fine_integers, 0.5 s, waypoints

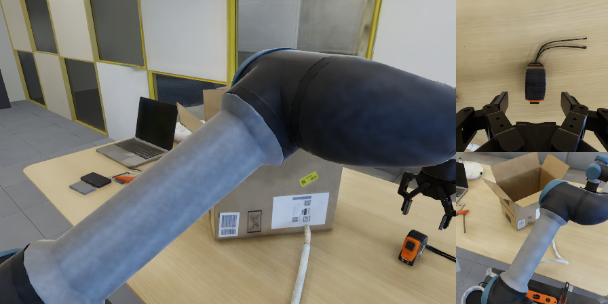R 804 -106 110, -21 2 -98, -10 -100 0, 70. Camera 42 -190 538, 66 64 -39, 69 -72 0
80357,-10643,10995,-31066,1503,3288,7002

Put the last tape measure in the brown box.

79108,-10624,5711,-31024,1904,3189,7018
